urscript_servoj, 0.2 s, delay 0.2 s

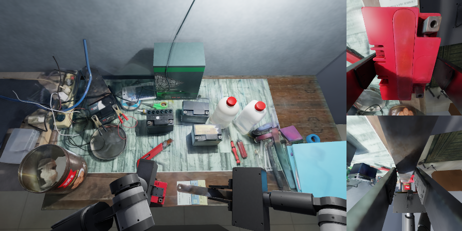R joints 144 -87 49 91 62 -84 -21, 410 -65 137, 11 71 -70, -99 16 0, 27. L joints -141 -97 147 -82 -44 110 34, 420 147 86, -2 -6 -100, -98 19 1, 71. Camera 403 74 773, 41 -1 -91, -1 -100 1
servoj([2.5073, -1.5254, 0.8528, 1.5797, 1.0776, -1.4719, -0.3615]) # right
rq_move(175) # right
servoj([-2.4583, -1.6978, 2.5683, -1.4244, -0.7652, 1.9195, 0.5943]) # left
rq_move(46) # left

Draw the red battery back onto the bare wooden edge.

rq_move(255) # right
servoj([-2.4311, -1.6979, 2.5866, -1.4106, -0.7405, 1.8854, 0.6020]) # left
rq_move(150) # left
